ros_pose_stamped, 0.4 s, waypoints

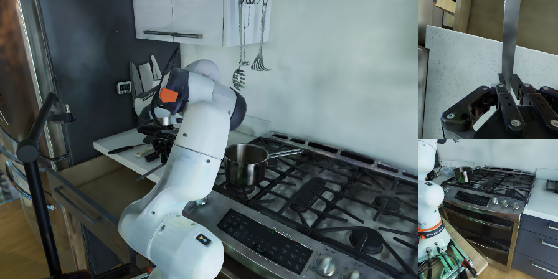R 600 -211 51, -4 4 -100, 84 53 -1, 17. Camera -466 156 645, 80 -44 -41, -48 -88 0
pose: {position: {x: 0.5995, y: -0.2108, z: 0.0512}, orientation: {x: -0.482, y: -0.876, z: -0.010, w: 0.026}}
gripper: {position: 0.0170}

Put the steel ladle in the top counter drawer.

pose: {position: {x: 0.6130, y: -0.0990, z: 0.0522}, orientation: {x: -0.207, y: -0.978, z: -0.009, w: 0.009}}
gripper: {position: 0.0001}
